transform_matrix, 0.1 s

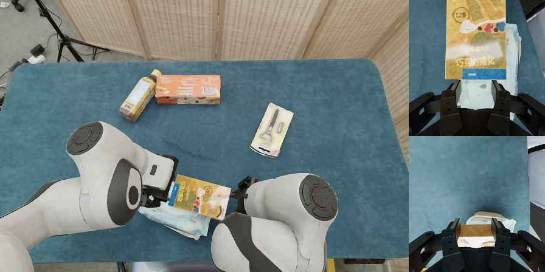R 337 -86 145, 6 30 -95, -98 21 1, 46. L 375 93 143, -6 -30 -95, -98 21 0, 45. Camera 244 -17 867, 37 2 -93, 6 -100 0
right matrix: -0.203 -0.977 0.060 0.337 -0.929 0.211 0.303 -0.086 -0.309 0.006 -0.951 0.145; gripper: 0.046
left matrix: -0.197 -0.979 -0.061 0.375 -0.932 0.206 -0.299 0.093 0.305 -0.002 -0.952 0.143; gripper: 0.045

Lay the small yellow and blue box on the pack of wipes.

right matrix: -0.255 -0.963 0.086 0.325 -0.915 0.269 0.300 -0.033 -0.312 -0.003 -0.950 0.134
left matrix: -0.249 -0.965 -0.085 0.369 -0.916 0.263 -0.303 0.133 0.315 0.003 -0.949 0.133
